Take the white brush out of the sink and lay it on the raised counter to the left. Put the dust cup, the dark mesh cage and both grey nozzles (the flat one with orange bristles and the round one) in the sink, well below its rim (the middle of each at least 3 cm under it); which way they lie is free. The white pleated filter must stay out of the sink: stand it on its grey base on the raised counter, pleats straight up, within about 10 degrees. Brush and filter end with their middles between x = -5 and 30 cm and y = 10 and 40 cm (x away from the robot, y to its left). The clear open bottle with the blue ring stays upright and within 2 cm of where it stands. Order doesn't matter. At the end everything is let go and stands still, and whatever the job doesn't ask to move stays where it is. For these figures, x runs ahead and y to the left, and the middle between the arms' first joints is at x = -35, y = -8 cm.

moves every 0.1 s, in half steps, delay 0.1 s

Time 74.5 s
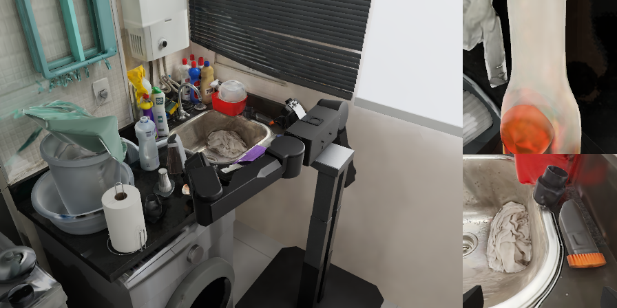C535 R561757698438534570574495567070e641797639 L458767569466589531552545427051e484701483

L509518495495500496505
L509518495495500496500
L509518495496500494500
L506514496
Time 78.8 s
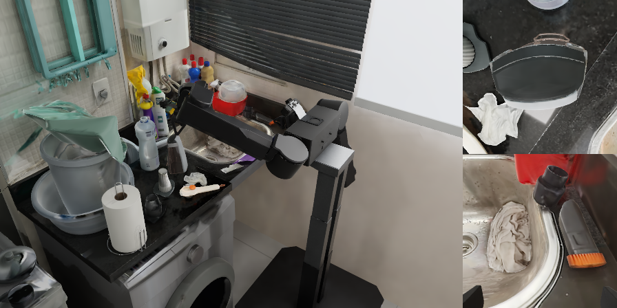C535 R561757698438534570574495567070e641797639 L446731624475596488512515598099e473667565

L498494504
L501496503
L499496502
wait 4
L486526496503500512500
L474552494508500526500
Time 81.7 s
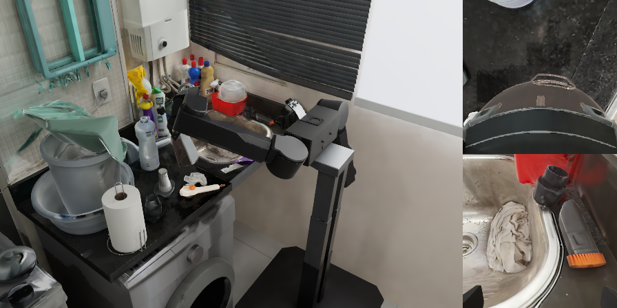C535 R561757698438534570574495567070e641797639 L444738626483599499530506595075e469672560

L490476502505498504490
L492480503
L493480501
L493480501
L493482501
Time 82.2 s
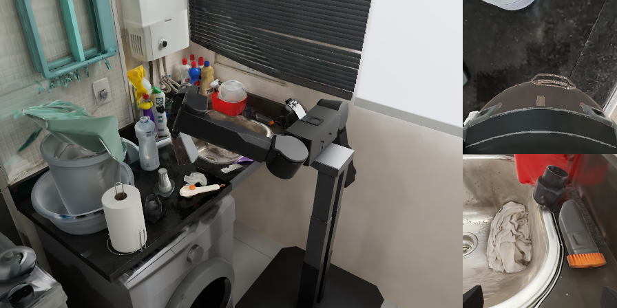C535 R561757698438534570574495567070e641797639 L443737626483598500530505595075e470671559

L496490500
L498496499
hold
hold
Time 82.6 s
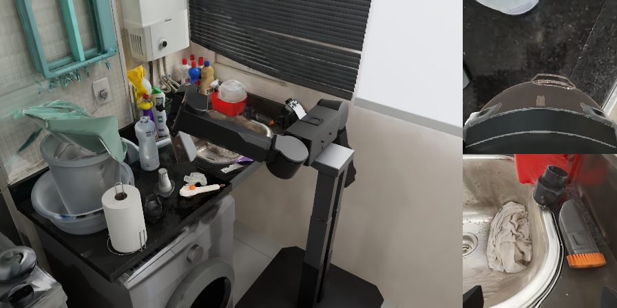C535 R561757698438534570574495567070e641797639 L443735626482598501529504596075e470670559

hold
L516500523498508508490
L532502546497516516490
L557512586494532522490
L582524622493548523490e512528598
L588544638493554519490e512544607
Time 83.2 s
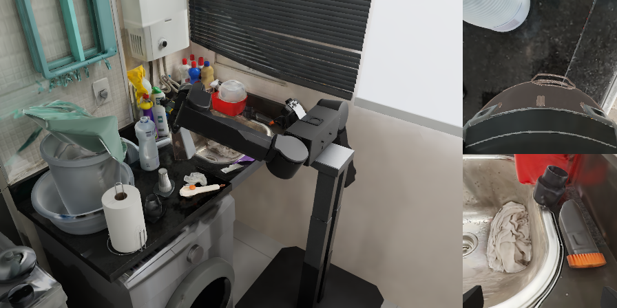C535 R561757698438534570574495567070e641797639 L446732639464593504540511591075e472671568

L585572630495552506490
L561578625493548506490
L541572625496544505490
R499516517501502498500 L524578624498542504490
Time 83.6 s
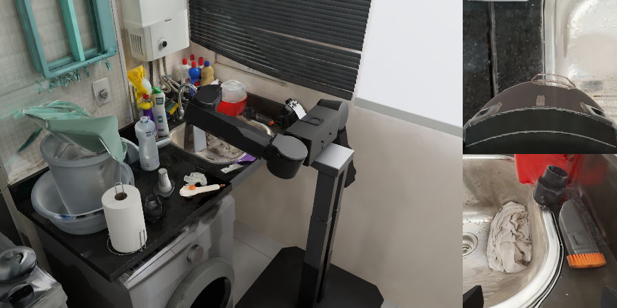C535 R561757698438534570574495567070e641797639 L459743665464592515570516570075e476679587

R496532536500504496500 L520590618496540498490
R496560565497508488500 L507604607499540497490
R497574582496510485500e496498518 L498610603501540498490e521604569
R499568588497508483500e495496533 L482628576504536497490e510616549
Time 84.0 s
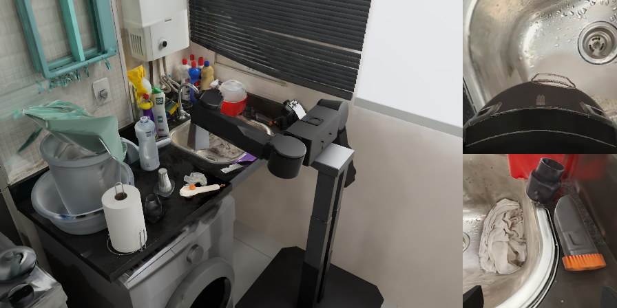C535 R560764705440536571575494566070e641797640 L462757686469592526588517545075e480690600

R502558580494504484500 L477640560508532493490
R504538562497502488500 L462638529511528496490
R503524546498500490500 L449632509512524499490
R502514523 L456622495506514501490
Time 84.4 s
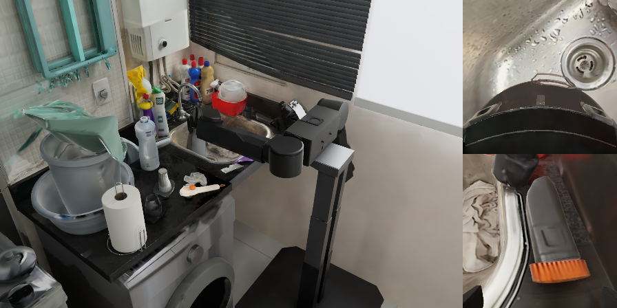C535 R559773718445542572575489565070e640796646 L458781697481590540597512520074e482709607

R502504514 L464614492502502501490
R504502506 L496580505
R502500505 L509554509
R502502505 L513534506
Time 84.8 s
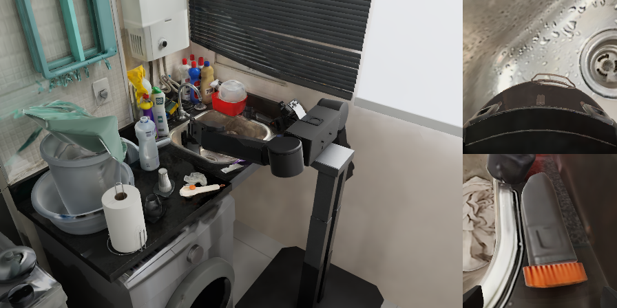C535 R559774719445543571575488565070e641795648 L451798696483588544598511517075e485722610

R502500505 L505530498
R503500504 L509528495496500500526
L511530494496500500526
L511528494496502500524
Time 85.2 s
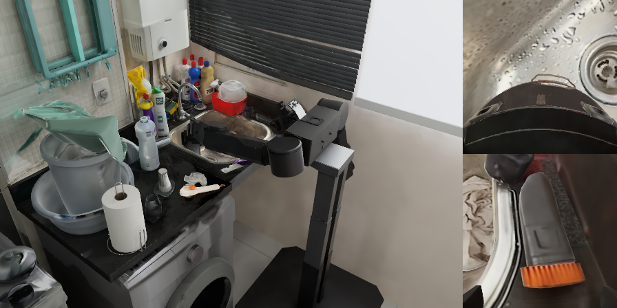C535 R560774720445544572575487565070e641795648 L450798697482588544598511518084e488723612

L515528496496502498506
L514524498e501518498
L517526497e501518498
L520520500502500492500
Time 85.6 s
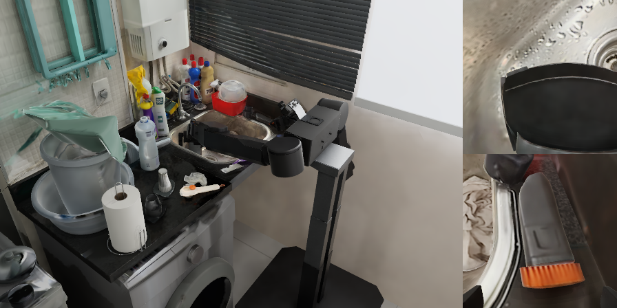C535 R560774720445544572575487565070e641795648 L450800697481588543598513517099e488724612

L507508499
L504500502
L504500502
L504500502
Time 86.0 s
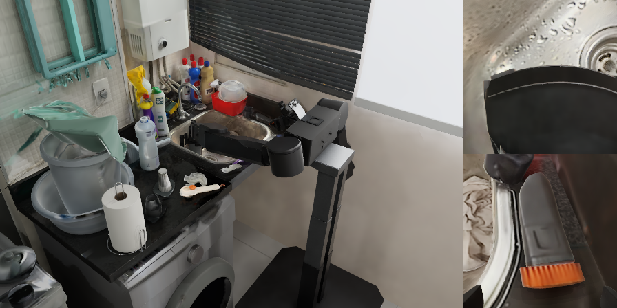C535 R560774720445544572575487565070e641795648 L451802696482589543598511517099e488725612

hold
hold
hold
hold
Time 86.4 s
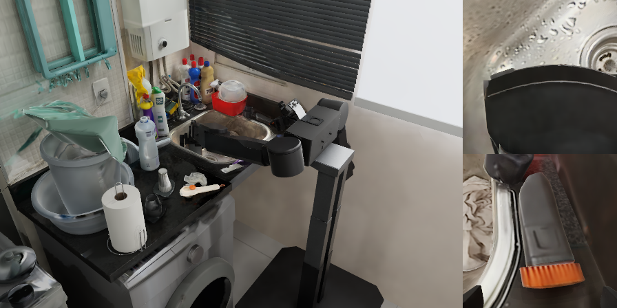C535 R560774720445544572575487565070e641795649 L451801696482589543598512517099e487725611

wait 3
R490516522496494503500 L518482489
R481530542493486506500 L533462476499502502500
R484534548496492500500 L571434467504526506500
R488528539 L572404463509538518500
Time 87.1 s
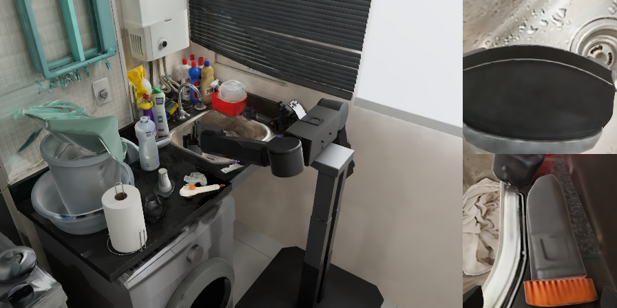C535 R557778725439544566571491570070e642794652 L457798693481588543598513516099e481721604

R487516518 L594400460512554526500
R489512508 L613408456511566529500
R493506501500498500460 L612414453511568529500e460432430
R496506500500500500460 L596416455511564527500e470438437
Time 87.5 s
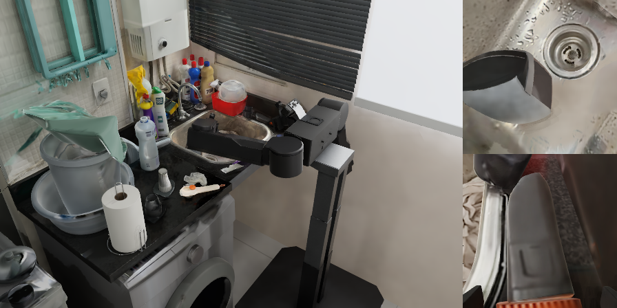C535 R556779728440544567571491570063e641793654 L471783688481581556594531486099e472709592

R496504500500500500460 L580424460514560522494
R495502497500500500460 L567418465517560526494
R495502497500500500460 L553424467517558526492
R495502497500500500460 L549434466516556523500
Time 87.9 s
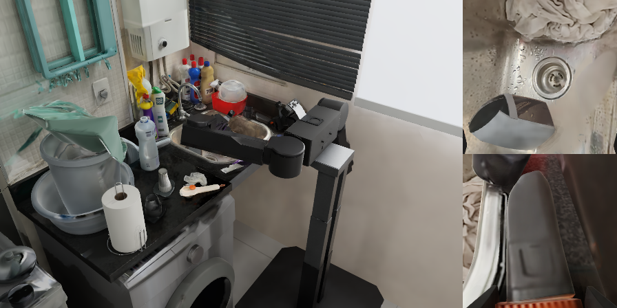C535 R556780729440544567571491570051e641793654 L487768683496571570572551453092e468699583

R503480484504502500490 L540438470514556522492
R511458468508502502490 L536436475517556521494
R513436444518504504490 L522438482519554520489e498462466
R520432430526510506490 L517442482518554519493e497470470
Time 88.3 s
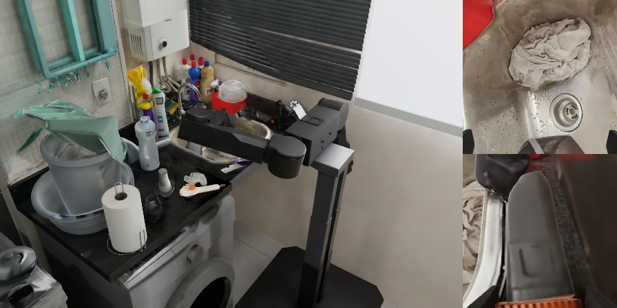C535 R557774727442541570573488567051e641794653 L498757679518563576538567436082e468689578

R513454431518506504490 L511444492517552515488
R505470443512502503490 L504434502520552514493
R505480471508502502490 L487442509518542513490
R504494482 L479452512517534510494
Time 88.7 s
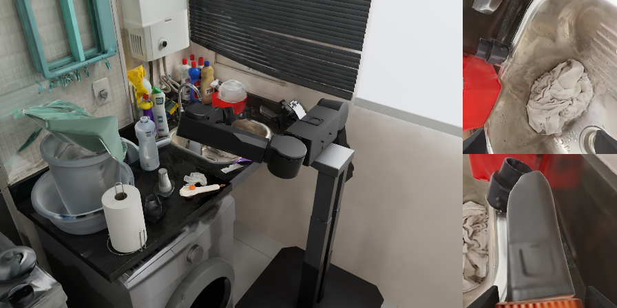C535 R559766718445531578577481561051e640796646 L504749675544557569503576436067e468685575

R501504487 L480466510512524508494
R502504490 L483474512508514506500
R502504490 L487480509506506507500
R502502492 L486484507
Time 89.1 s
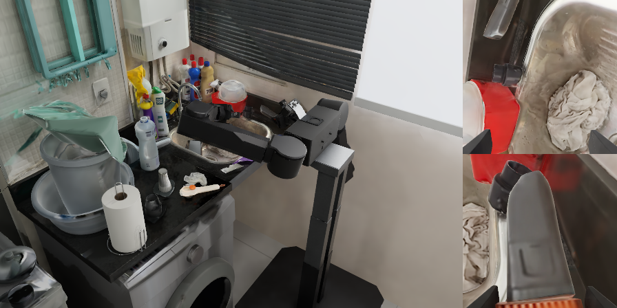C535 R560766717445530578577481561051e640796645 L503745676554554564489580441061e468684576

R500500496 L489486504
L489486504
L489488504
L490490502
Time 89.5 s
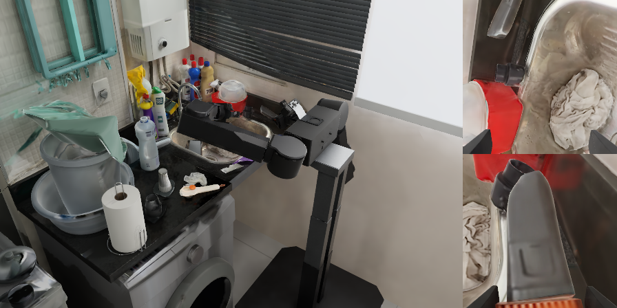C535 R560766716445530578577481561051e641796645 L503743676554554565488581442061e469683576

L495496502
hold
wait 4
R480494486492490507490
R460488472483480512490
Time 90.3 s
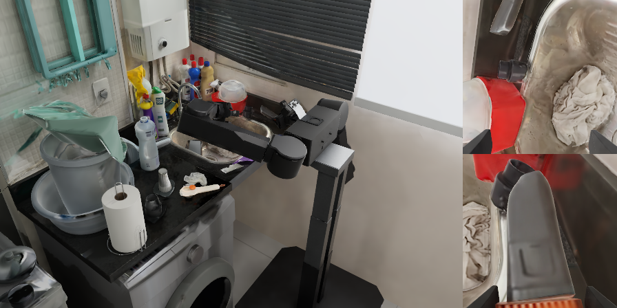C535 R559766716444531577576483562051e640796645 L502742677553554565488581443061e469682576

R437476455474466519490
R421462447468458525490
R423456448468456525490
R426462450466456526490
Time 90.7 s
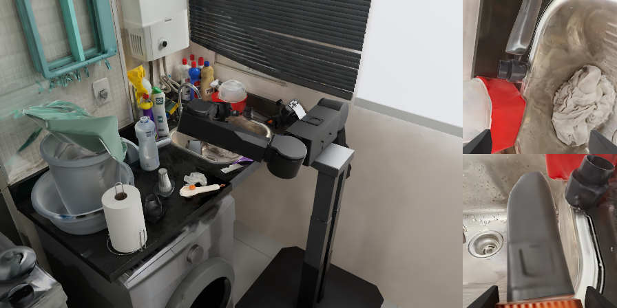C535 R545764703420537547555514583051e635797649 L502742677553554565488581443061e469682576

R435472454465456523490
R439482456462456520490
R452488466469462514490
R459488474474468514490
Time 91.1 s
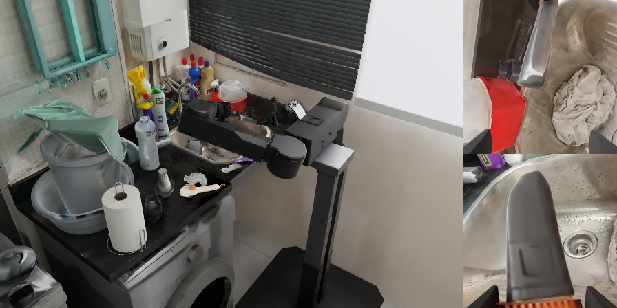C535 R534759692406532514526540588051e630797654 L502742677553554565488581443061e469682576

R472494485479478508490 L514518518498500504500
R480496495487484505490 L527534537498498510500
R487494500494492504490e503490526 L548554553496502509500
R492498507e510488525 L559564558495504506500
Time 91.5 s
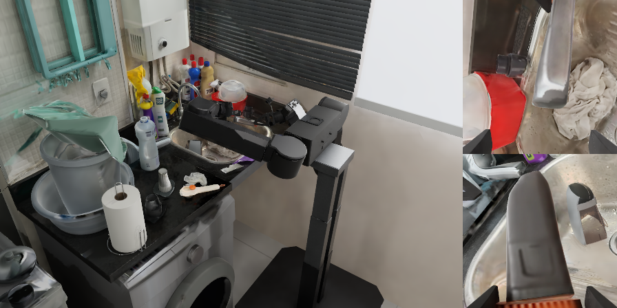C535 R530758687404526496510552585051e627797657 L504744682549557566485580442061e471683581

R499498506 L540562543
R501498507 L526546525
R497496505 L507526512
R497496505 L501520507
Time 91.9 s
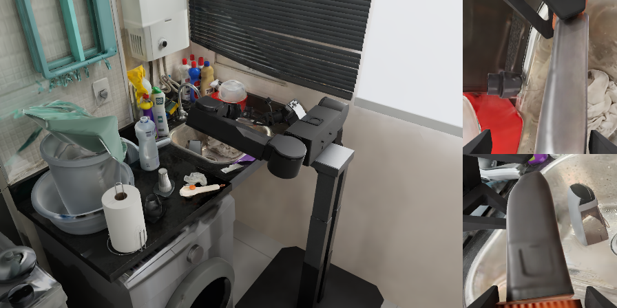C535 R529758687404527495510552585051e628796659 L512752690549559564482579441061e476686592

R499498506 L502518501498498499460
R500498504 L505518498499500497460
Re507494510 L508514497499502497460e494520499
Re507496508 L509504500502502496470
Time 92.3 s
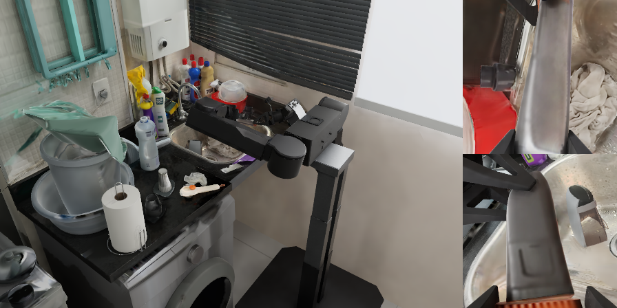C535 R529758688404527496511552585051e628795659 L510754690547560565482578440030e476687593

L511502501500500496471
R498502495 L510506498500500496471
R498502495 L510504498
L508504497
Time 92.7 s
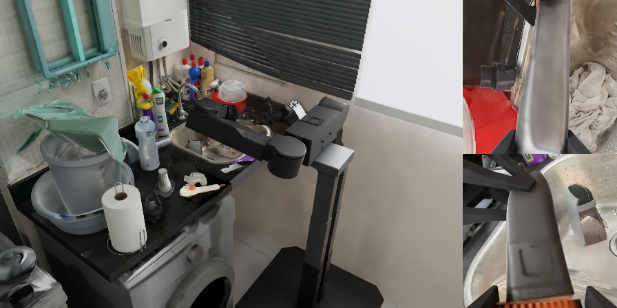C535 R529758688404527495511552585051e629795660 L510755690547560565482578440030e475688592

L507500499
L506498501
L505498503
L505500503
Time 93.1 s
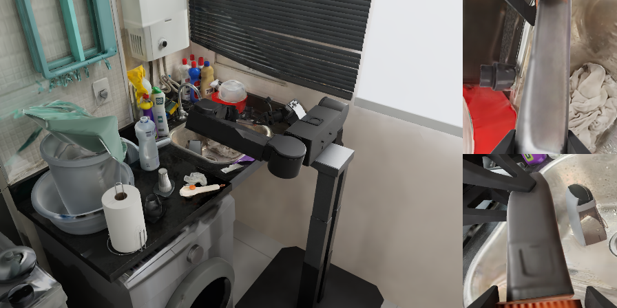C535 R529758689404527495511552585051e629795661 L510755690547560565483579440030e475689592

L506500501
L504500500
L504500500
L504500500
L504500500
L504500500
L504500500
R499498497499498502520 L504500500
R499498497499498502520 L504500500
R501498498500498500518 L504500500
R504500506 L499504497
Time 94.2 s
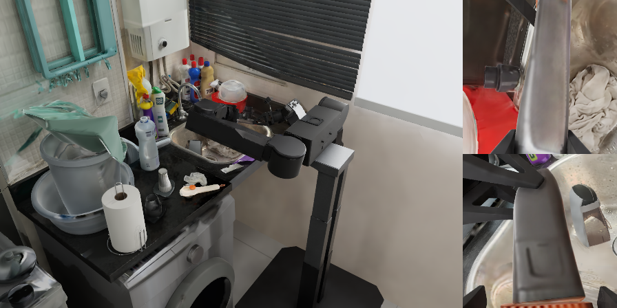C535 R529758687404526494509552585068e629794661 L511754691548558566483579441030e475690592

R503500508 L497504496
R504500506 L496504498
R502500505
R525496507
R548490511498502499500
R554494541506516492500 L478514510496486498490
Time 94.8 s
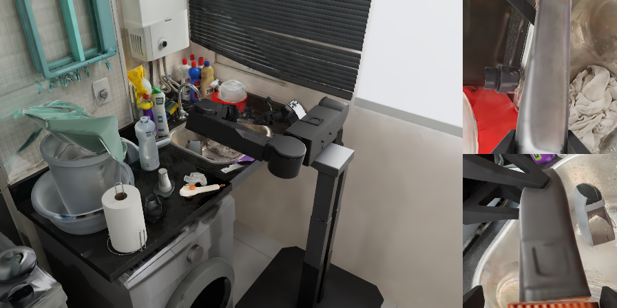C535 R531757687404526492508553584069e630794661 L511754691548558566483579441030e475690592

R545500561510524487500 L459526521495474496490
R519506597517536482500 L438548528492456489490
R502516623522544477500 L419564535485440484490
R487514631521544479500e471478562 L424568526482438483490
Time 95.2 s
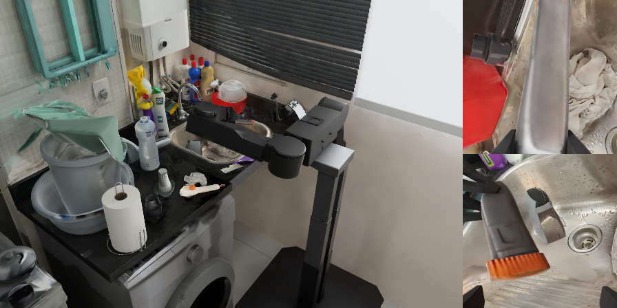C535 R538759702408536515531544584069e634792664 L504761694535561571501576435030e474694593

R482518633517544477500 L432558523482438481490
R485522612515538478495 L448552513482440478490
R484516596513532482495 L454556503478442476490
R488516567509522486500 L468558492475446473490
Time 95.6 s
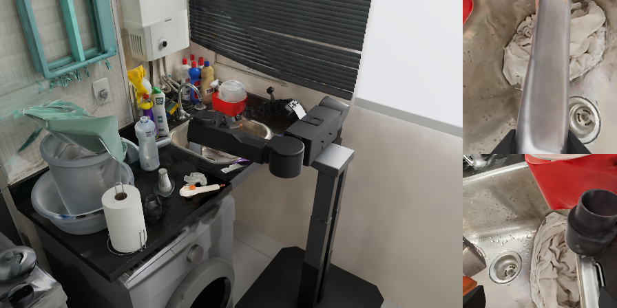C535 R536762728425544549563525573064e627788674 L492776696511571570544560433030e473706595

R491510551504514491500 L473554487475444473490e494564495
R497506530503508495500 L481552480475446473490e493566490
R500502515 L490556473474446466490
R498500508 L485562471472446469490
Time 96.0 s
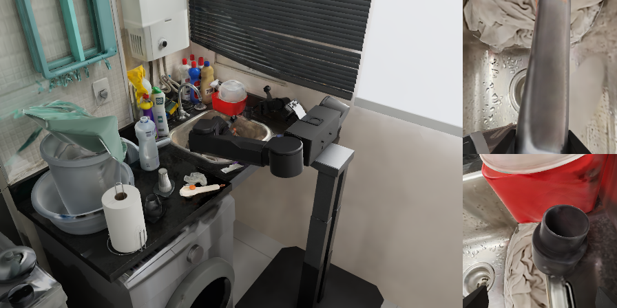C535 R535763733429546554568522570064e624787677 L490785692502581558574538445030e473715595

R499500506 L481564474474446470490
R499500506 L483576483475446473490
R499500506 L487586494478448476490
R499498506 L483592517485458489490
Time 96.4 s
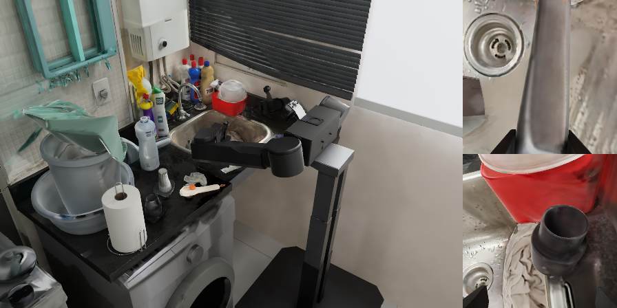C535 R535763734430546554568522570064e624787677 L488799687499591542595514472030e475726596

R500498504 L477594531492468498490
L472590531496480505490
L470588521497488507490
L470570503496492505490e538542522
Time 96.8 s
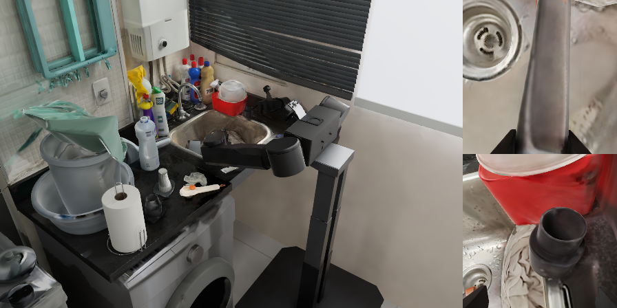C535 R535763734430546555568521570064e624786677 L487814693496592538599510487030e484736604

L471552495496492503490e525534512
L479530497499490497490
L483516499
L491508500500496500526
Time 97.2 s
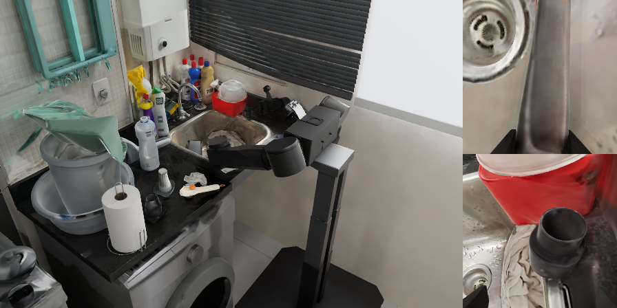C535 R535763734430546555568521570064e624786677 L484823693493593536599512489030e489741608

L495508497500498500526
L494508495500498500524
L494508495500498500506
L494508495
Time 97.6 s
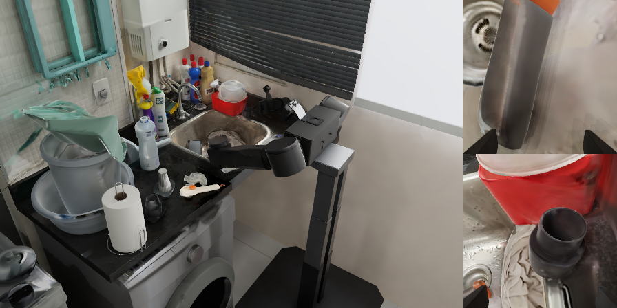C535 R535763734430546555568521570064e624786677 L484823694493593537599512489054e489741608

L492508494
L492508494
L491504496
L493502497
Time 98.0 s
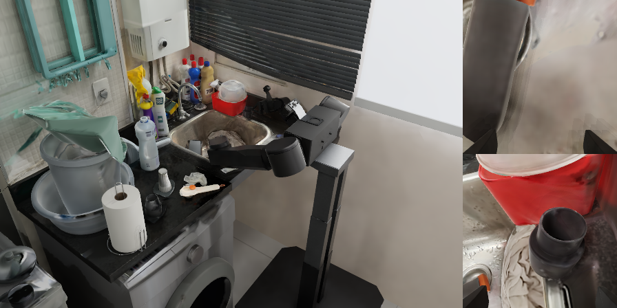C535 R535763734430546555568521570064e624786678 L484824694493593537599512489054e489741608

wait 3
R492502507499502502500e498496508
R472512527500508504500e493484525
R454524547500512504500e488468545
R453542558502516501500e486460553
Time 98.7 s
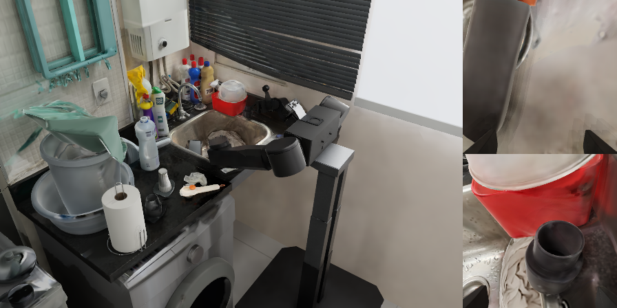C535 R530763740432542560572523566064e623783682 L484824694493593537599512489054e489741608

R466546559504518497500e488460550
R481542540501512494500e492472532
R492524516498504495500e496488514
R497510501
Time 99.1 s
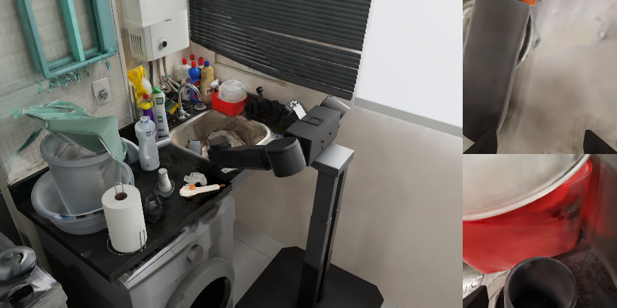C535 R526769748438541567578520559064e621778689 L484824694493593537599512489054e489741608

R499504497
R499504497
R499504497
hold
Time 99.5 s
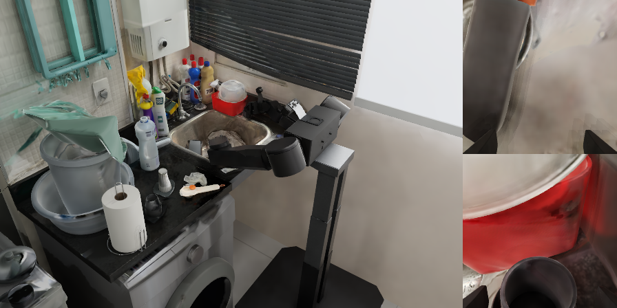C535 R526769748438541567578521559064e621778689 L484824694493593537599512489054e489741608

hold
R500502500500500500460 L503476493
R500502500500500500460 L508452484
R500502500500500500460 L516428479509514500500
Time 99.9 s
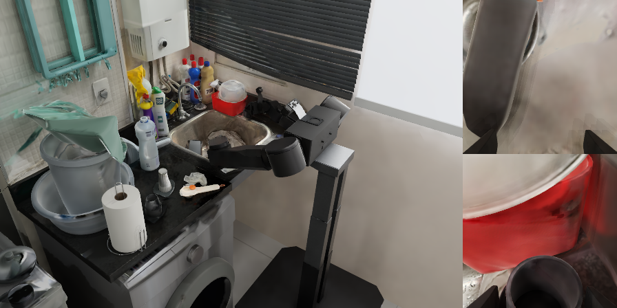C535 R526770748438541567578521559050e621778689 L484823692492593535599512492054e488741606

R500502500500500500460 L516410485519524502500
R500502500500500500460 L513406486530538503500
R500502500500500500460 L517412483534548503500
L517410473536550499500
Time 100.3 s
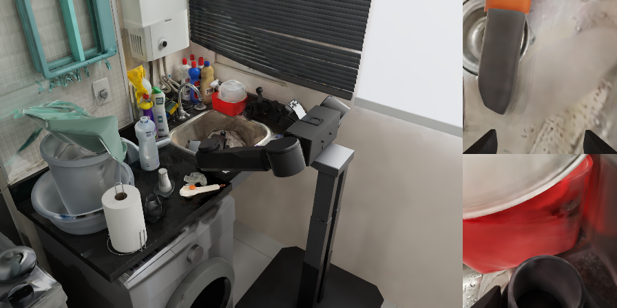C535 R526770748438541567578521559048e621778689 L486809688501586552595516473054e475735593

L518402471536550495500e450462423
R508484484499504506490 L525390470534550485508e457460431
R513464467499508511490 L531380472532548475508
R524448443500512524490 L534370474523544469512
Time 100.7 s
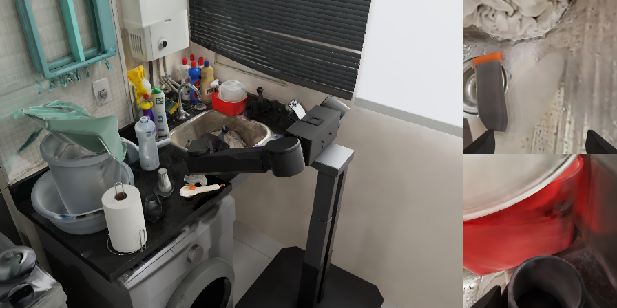C535 R527769748440541568580522556048e621779688 L491794682527572564583515447059e468730582

R531448424501516536490 L537366478515538463508
R531464435500514533490 L538376485505530456513
R521470450500508524490 L532388488495524454509
R516474479502506514490 L522414495490518464511
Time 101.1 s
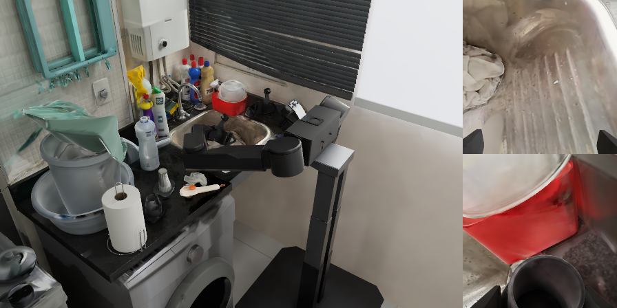C535 R532763737440532573579537548048e621785680 L502770675565552556567494426074e465723579

R509482491504502506490 L526432501491514472507e511476529
R505494494 L524458500491510481507e509484524
R506496496 L515476500493506488500
R506496496 L506488501495504496500
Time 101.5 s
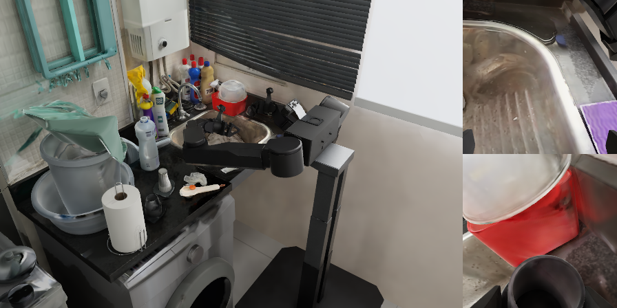C535 R533760736440529575579540548048e620786679 L506758674579539547558476422084e466720582

R506496496 L503490504
R504496495 L501490503
R502496496 L501490503
L501490503
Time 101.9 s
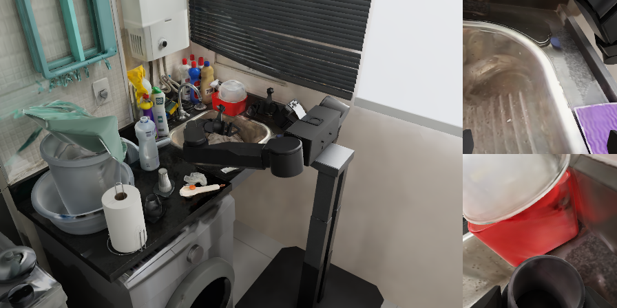C535 R533760735440528575578540548048e621787678 L507758674580538546557474422084e467719583

L501490503
L504492502
L504496502
hold
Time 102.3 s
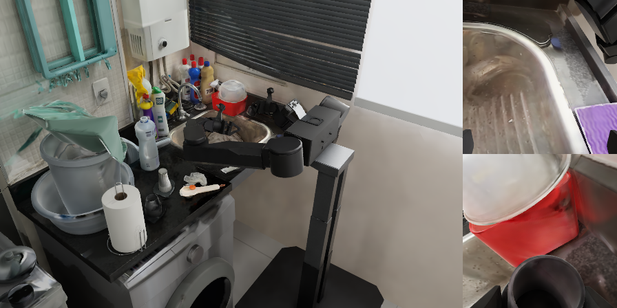C535 R534760735440528575578540548048e621787678 L507757674580539546557475422084e467718583

hold
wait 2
R505498471492498503490
R507494442486496507490
R501484394482488516490
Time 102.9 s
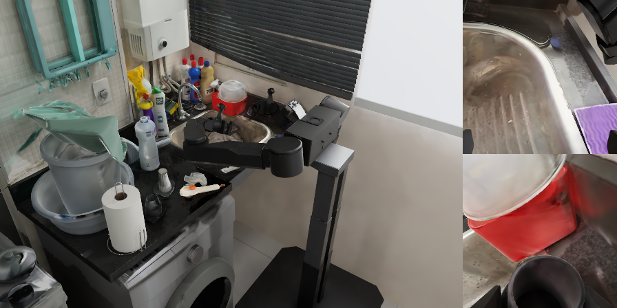C535 R535760732440531574578542545048e620788677 L507757674580539546557475421084e467718584

R497480366476484522490
R480480349476482528490
R464482346478480532490
R450488366481480531490
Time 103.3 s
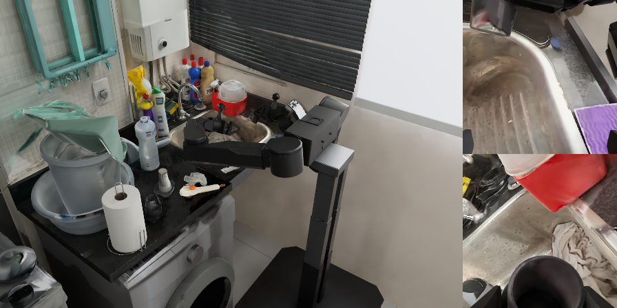C535 R534758709430532564567561542048e617794666 L507757674580539546557475421084e467718584

R448494390486482529490
R454498428492486521490 L522512515508496506500
R463506447494490513490 L543524531516494512500
R479504475497494505490 L577524534519500507500
